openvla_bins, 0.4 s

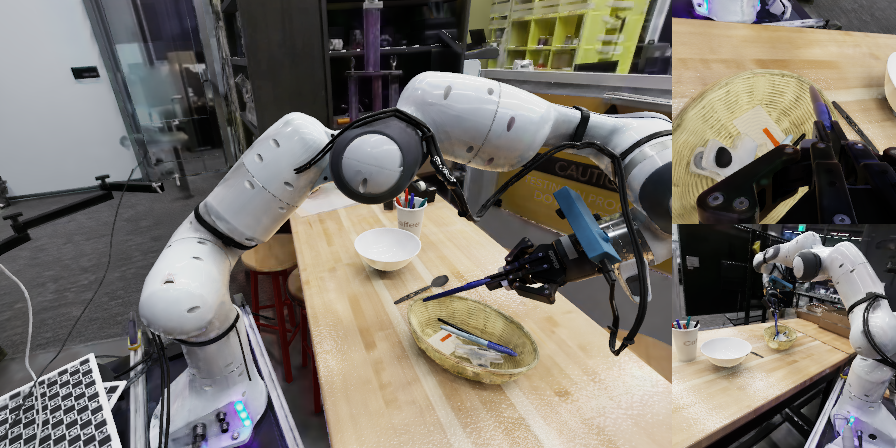R 287 106 617, -77 40 51, 11 -69 71, 8. Camera 543, -6 -89 -46

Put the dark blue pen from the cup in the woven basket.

131 151 131 127 127 131 0
